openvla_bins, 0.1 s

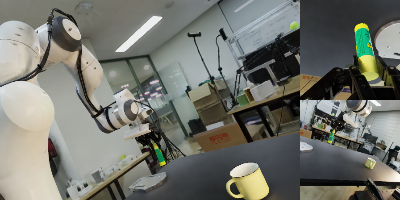R 31 239 1047, 50 81 32, -84 36 40, 30. Camera 378, -43 -90 6

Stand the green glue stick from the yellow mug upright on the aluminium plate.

124 134 137 128 123 126 0
